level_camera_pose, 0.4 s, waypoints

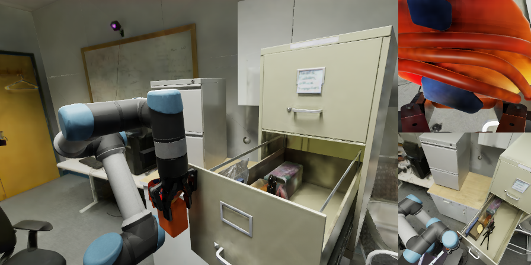R -71 310 442, 2 100 3, 72 -4 70, 53. Camera 645, -1 24 97, 100 5 0
R482578360502600503572496570053

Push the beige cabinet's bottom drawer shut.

R487577365503600503572496570013
